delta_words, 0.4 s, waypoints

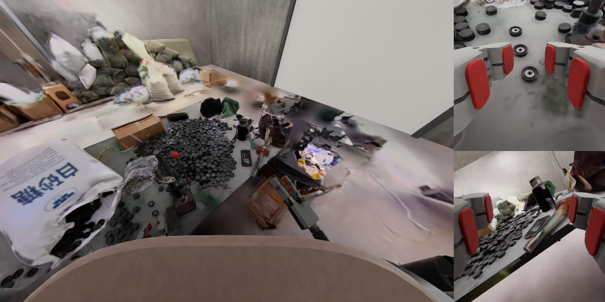R 310 691 378, -39 -10 92, 76 53 38, 106. L -386 749 160, -37 57 73, 90 0 44, 49. Base. Camera 823, -1 75 66, 100 1 0

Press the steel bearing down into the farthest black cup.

R right 0 L left 47 down 29 away 54 tipnear 1 ccw 2 tipright 1 open 2 B500500500
